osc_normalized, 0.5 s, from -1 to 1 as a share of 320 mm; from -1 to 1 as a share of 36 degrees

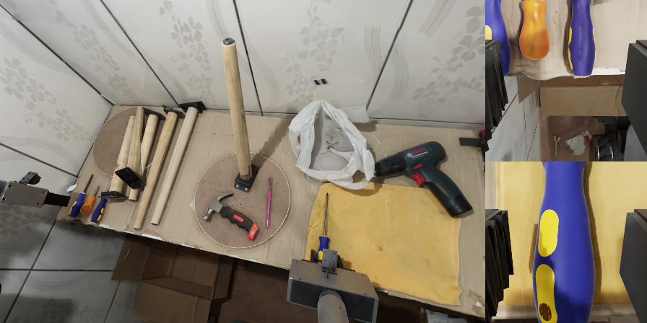R 515 -181 52, 40 1 -91, 1 -100 0, 45. L 516 530 162, 9 0 -100, 0 -100 0, 50. Camera 492 -126 681, 35 28 -90, 21 -95 -21

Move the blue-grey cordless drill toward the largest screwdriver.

[0.241, -0.248, 0.120, 0.074, -0.247, 0.282, -0.47, 0.000, 0.000, 0.000, 0.000, 0.000, 0.000, -0.39]
